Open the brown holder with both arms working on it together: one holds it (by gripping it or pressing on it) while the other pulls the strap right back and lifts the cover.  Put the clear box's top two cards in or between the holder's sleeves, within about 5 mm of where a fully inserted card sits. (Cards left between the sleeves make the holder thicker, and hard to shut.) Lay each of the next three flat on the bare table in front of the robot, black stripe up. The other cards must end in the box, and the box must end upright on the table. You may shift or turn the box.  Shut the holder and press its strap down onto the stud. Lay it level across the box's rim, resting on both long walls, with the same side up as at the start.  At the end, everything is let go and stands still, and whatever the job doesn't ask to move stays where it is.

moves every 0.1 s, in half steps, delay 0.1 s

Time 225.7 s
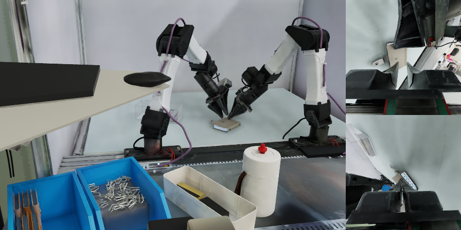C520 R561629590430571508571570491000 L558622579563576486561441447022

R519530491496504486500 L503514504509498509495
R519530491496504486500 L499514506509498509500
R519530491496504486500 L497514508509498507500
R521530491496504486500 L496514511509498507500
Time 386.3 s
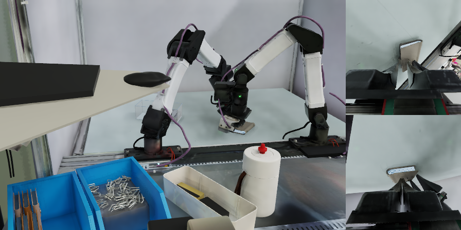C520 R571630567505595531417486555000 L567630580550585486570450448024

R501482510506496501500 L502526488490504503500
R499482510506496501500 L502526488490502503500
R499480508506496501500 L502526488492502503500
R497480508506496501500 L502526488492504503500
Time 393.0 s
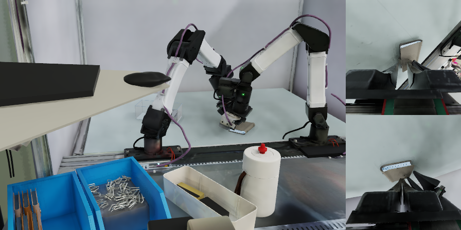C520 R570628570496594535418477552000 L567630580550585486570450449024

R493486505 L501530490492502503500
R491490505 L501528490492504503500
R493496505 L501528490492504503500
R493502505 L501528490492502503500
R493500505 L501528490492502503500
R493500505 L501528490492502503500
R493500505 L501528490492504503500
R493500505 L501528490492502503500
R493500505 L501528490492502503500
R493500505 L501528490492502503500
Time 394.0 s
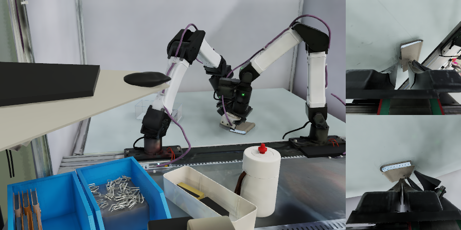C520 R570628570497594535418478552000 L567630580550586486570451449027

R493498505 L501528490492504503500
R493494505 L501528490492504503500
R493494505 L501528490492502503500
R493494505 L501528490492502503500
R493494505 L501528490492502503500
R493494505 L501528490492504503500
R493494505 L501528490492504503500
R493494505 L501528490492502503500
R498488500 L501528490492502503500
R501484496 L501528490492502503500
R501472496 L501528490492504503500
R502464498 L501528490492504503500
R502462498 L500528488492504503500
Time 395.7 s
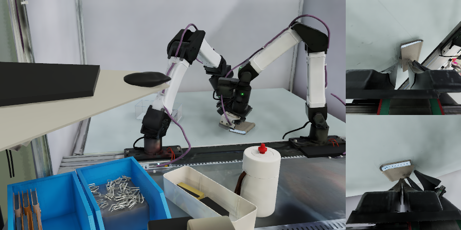C520 R570627570498594535418479553000 L567630580550586486570451449028

R491480505 L501528490492504503500
R493480505 L501528490492502503500
R493480505 L500528488492502503500
R493480505 L500528488492502503500
R493480505 L501528490492504503500
R493480505 L501528490492504503500
R493480505 L500528488492504503500
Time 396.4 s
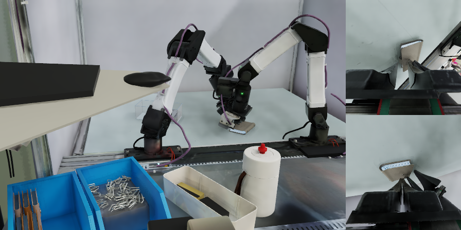C520 R570627571498594534418479554000 L566630580550586486570451449028

R492482503 L502530488492502503500
R494484503 L502530488492502503500
R494488503 L502530488492504503500
R504498497 L500530488492504503500
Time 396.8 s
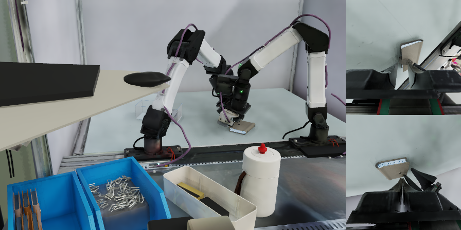C520 R567624572494593537419474552000 L566630580550586485570451449028

R529518488492500489500 L503530490492504503500
R528524486492500487500 L502530488492504503500
R528524486492500487500 L502530488492502503500
R519512489495500493500 L502530488492502503500
R507498493498500498500 L502530488492504503500
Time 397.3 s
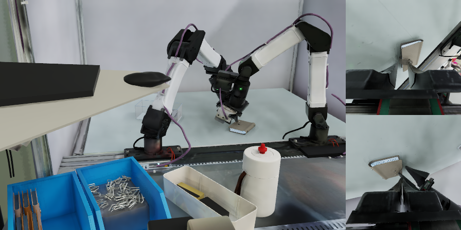C520 R566622573491592538419471552000 L566630580550586485570451449028

R507492491 L500530488492504503500
R506486489498500498500 L502530488492504503500
R512488486495500497500 L502530488492502503500
R518492483495500495500 L502530488492502503500
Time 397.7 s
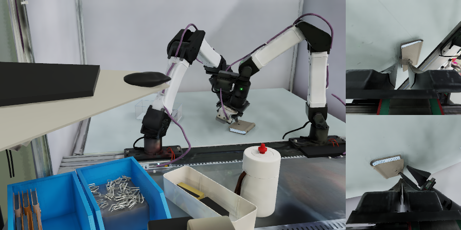C520 R567622573492592538419472552000 L566630580550586485570451449028

R514494486495500497500 L502530488492504503500
R512502486495500497500 L501530490492504503500
R512508488495500495500 L503530490492504503500
R512512488495500495500 L502530488492502503500
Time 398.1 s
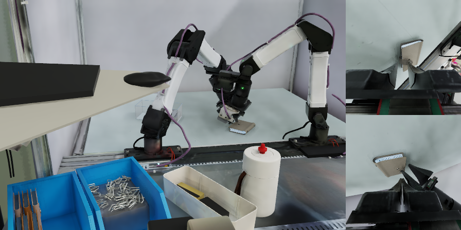C520 R568621572494592538419474552000 L566630580550586485570450449028

R511518490495500495500 L500530488492502503500
R511524492495500495500 L501530490492502503500
R509524493495500495500 L501530490492504503500
R507522491495500495500 L501530490492504503500
R503518490495500497500 L500530488492504503500
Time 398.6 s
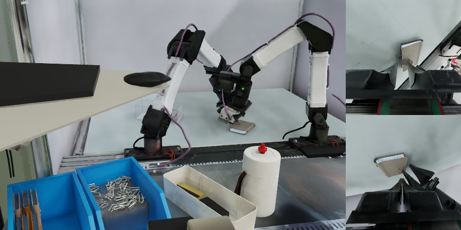C520 R569622572495593538418474552000 L567630580550585485570450449028

R504518489495500497500 L501530490492502503500
R505518491495500497500 L501530490492502503500
R505518491495500497500 L499530490494502503500
R505518491495500497500 L497528490495502505500
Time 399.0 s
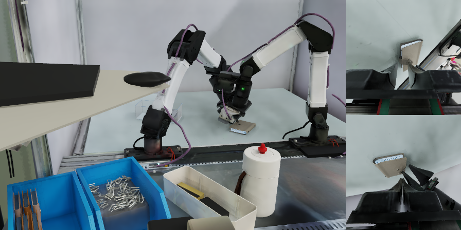C520 R569622572495593537418474552000 L567630579550585484570449449028

R503514493 L497528492497502505500
R501508496 L497528492497502505500
L497528492497502505500
L495528493497502505500
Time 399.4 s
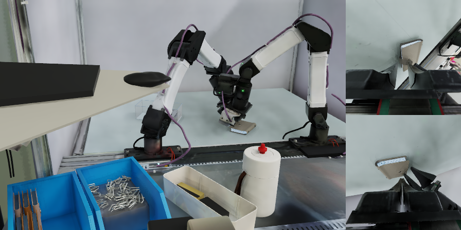C520 R570624571496593536418477552000 L567630579551585483569448450028

L495528493497502505500
L495528493497502507500
L495528493497502507500
R502502498 L495530491499502508500
R505504495 L495530491499500508500
R505506495 L495530491499500508500
R505508495 L495530491499500508500
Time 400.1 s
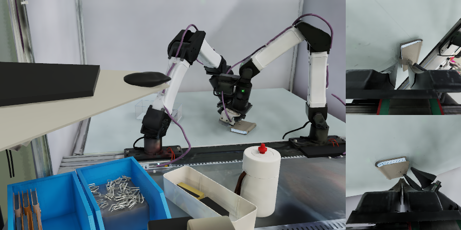C520 R570625571496593535418477553000 L567630579551584483569448450028

R500508498 L495530491499502508500
R498508498 L495530491499502508500
R498510498 L495530491499502508500
R499512496 L495530491499500508500
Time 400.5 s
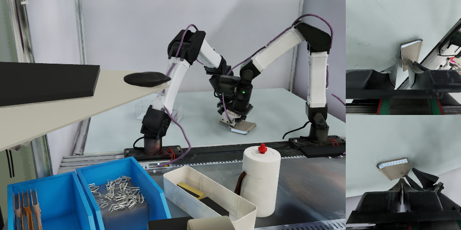C520 R571626571496593535419477553000 L567630579551584483569448450028

R499512496 L495530491499500508500
R499512496 L495530491499500508500
R500512498 L495530491499502508500
R500512498 L495530491499502508500
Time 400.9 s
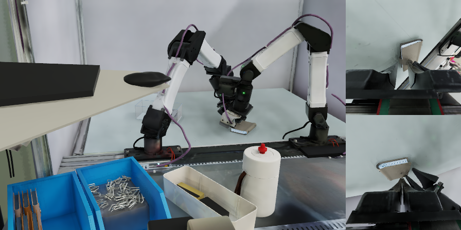C520 R571626571496593537419476553000 L567630579551584483569448450028

R500512498 L495530491499502508500
R500510498 L495530491499500508500
R497510496 L495530491499500508500
R497510496 L495530491499500508500
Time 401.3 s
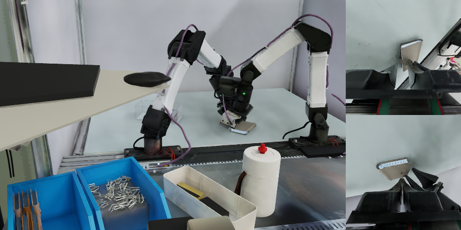C520 R571626571496593538418475552000 L567630579551584483569448450028

R497510496 L495530491499502508500
R497510496 L495530491499502508500
R497510496 L495530491499502508500
R497510496 L495530491499500508500
R497510496 L495530491499500508500
R506520489492500497500 L498534486497502508500
R514528484487500494500 L503538479497504508500
R524546472478502491500 L504552473496504511500
R535564461472502486500 L505566465494506513500
R547578451465504483500 L503580455492508515500
R558594439456504478500 L504594445490510518500
R564604430452504477500 L503606437489512520500
R571614421446506474500 L504618429489514522500
R569608421446506476500 L502616431489514522500
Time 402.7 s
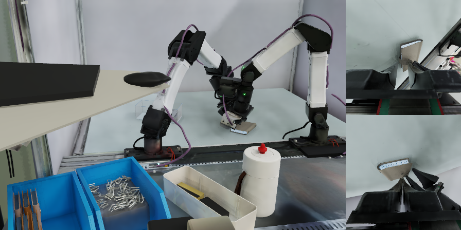C520 R571627571496593538419475552000 L568630579551584483569448450028

R567606421446506476500 L502610433491512522500
R568604423446506476500 L503606435491512522500
R568604423446506476500 L503606435491512522500
R566602424446506476500 L503606435491512522500
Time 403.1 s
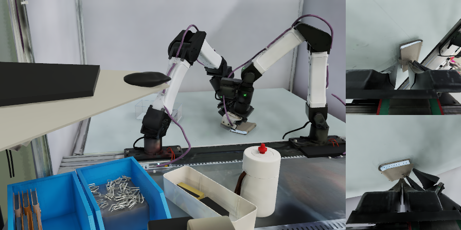C520 R571627570496593538419475553000 L568630579551584483569448450028

R566602424446504476500 L503606435491512522500
R566602424446504476500 L503604437491512522500
R566600424446504476500 L503604437491512520500
R551584436455504480500 L502590445492510517500
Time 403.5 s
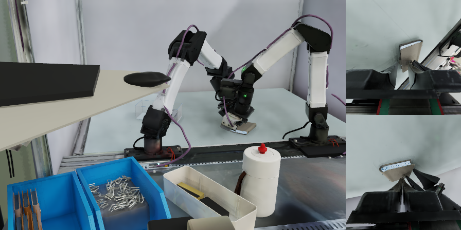C520 R572628570496593538419475553000 L568631578551584483569448450028

R539568450463502485500 L499576454494508515500
R525546464472502490500 L501556465496506513500
R513526478483500496500 L498546474496504511500
R504512487490500499500 L496530484499502508500
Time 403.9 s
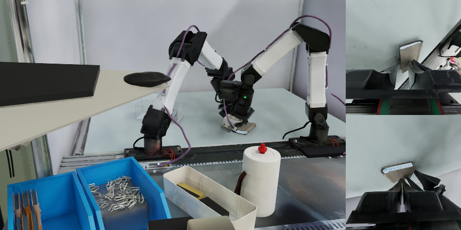C520 R572629570498593537418477553000 L569631578551584482569448450028

R497494496496498501500 L493512495501500504500
R497494496 L493512495
R497496496 L493512495
R497496496 L493512495
R497496496 L493514493
R497496496 L493512493
R497496496 L493512495
R497496496 L493512493
R497496496 L493512493
R497496496 L493512493
R495496497 L493512495
R495496497 L493512493
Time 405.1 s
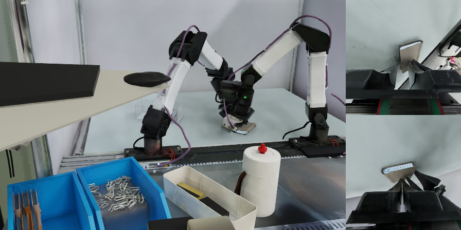C520 R572629570498593536418477553000 L569632578551584482569448450028

R495496497 L493512493
R495496497 L493512495
R495496497 L493512493
R498494498 L495506497
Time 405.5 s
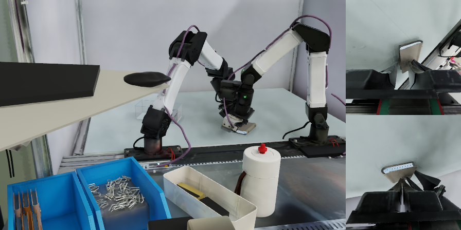C520 R572629570498593535418478553000 L569632578551584482569448450028

R500492498 L496500501498502502500
R500484498 L492494503
R502476500 L488488504
R503458504510502499500 L483478507
